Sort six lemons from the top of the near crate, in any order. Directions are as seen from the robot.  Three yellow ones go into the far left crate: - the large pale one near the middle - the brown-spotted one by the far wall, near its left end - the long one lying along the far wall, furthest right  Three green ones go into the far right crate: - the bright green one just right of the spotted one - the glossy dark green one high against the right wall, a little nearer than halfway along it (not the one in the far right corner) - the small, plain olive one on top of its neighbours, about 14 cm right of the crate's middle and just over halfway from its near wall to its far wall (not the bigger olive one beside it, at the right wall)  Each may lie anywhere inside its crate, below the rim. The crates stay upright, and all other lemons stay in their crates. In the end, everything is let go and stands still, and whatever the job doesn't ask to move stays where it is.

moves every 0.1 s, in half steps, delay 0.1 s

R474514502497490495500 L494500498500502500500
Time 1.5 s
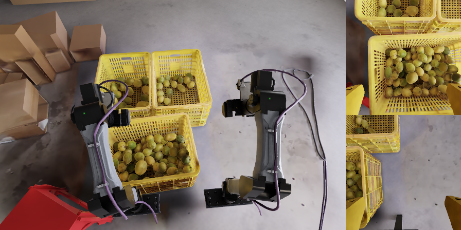C557 R566661362496588548600500508093 L438662352495587548599500511093

R447528502493480487500 L487502494499504502500
R436536505492476485500 L483502493
R435538507495478484500 L485502493500508500500
R440538511497480482500 L488504492500510500500
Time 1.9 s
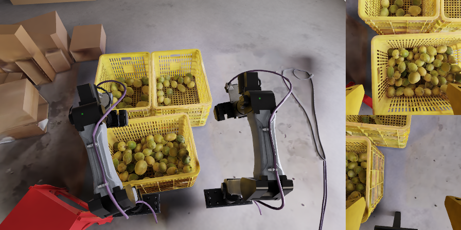C557 R557665361493590543598497521093 L436662351493587548599501511093

R443538514497482482500 L492504493501512498500
R441538515497480482500 L492506493501512498500
R440542517497480482500 L494506492501512498500
R441542515497480482500 L496506492501512498500
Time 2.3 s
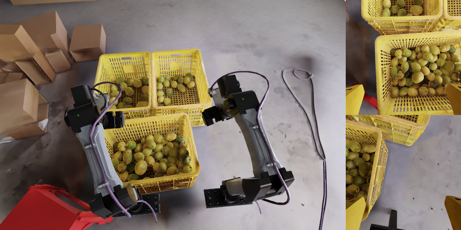C557 R545671362494592539593491536093 L433662350493587548600503508093

R437544514497480482466 L496504492501512498500
R435544513499480483466 L496504492501512498500
R437544514499480483483 L496504492501512496500
R438546512499478483500 L496506492501512496500
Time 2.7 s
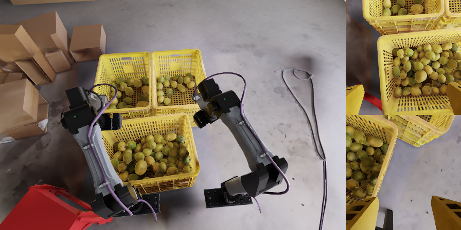C557 R533678362495593535585485551060 L430662349494587549600504505093

R435546513501476484500 L496506492499512496500
R436546512500476485500 L498508493499512496500
R434548511500474485500 L500508494499512496500
R432550510501470484500 L500508494499512496500
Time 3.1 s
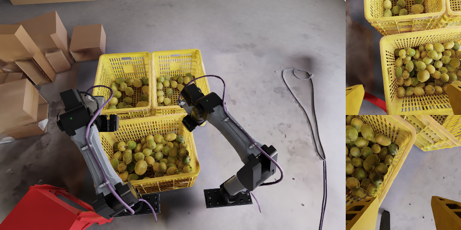C557 R522685363496594533576482562060 L428662348494587550600505503093

R434550511501470484500 L500510494499510496500
R433552508501468484500 L500510494497510495500
R432552510501468484500 L500510494497510495500
R433548508501468484500 L500510494498510493500
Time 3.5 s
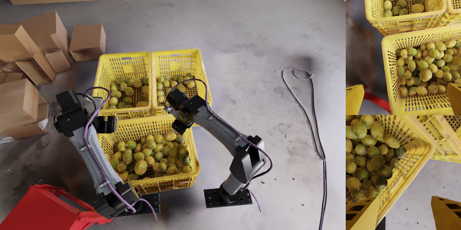C557 R510693363497595530564479574060 L426662347494586550600507500093

R430548510502466486500 L500510494500510494500
R425542512504464487500 L500508492500510494500
R424534516507466490500 L502510492498510493500
R419532517507464492500 L504510493498510493500
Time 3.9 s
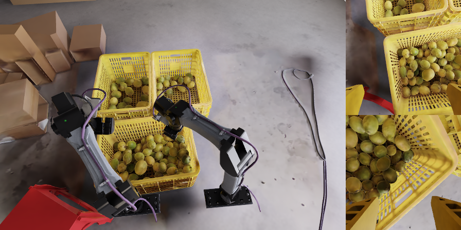C557 R500702362499596527549477584060 L423662346495586551600507498093

R419534517507464492500 L504510493498510493500
R422534516507464492500 L504510493498508493500
R421538513507464492500 L504510493498508493500
R419540511507462492500 L504510493499508491500
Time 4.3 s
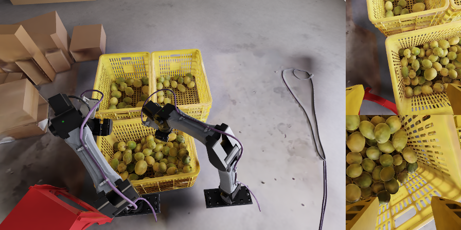C557 R488710362498596526533476591060 L422662346495586551600509496093

R421538511509464492500 L504510493499508491500
R421540513509462492500 L504510493499508491500
R421542513509462492500 L508510494499510491500
R422542514508462494500 L509510492499508491500
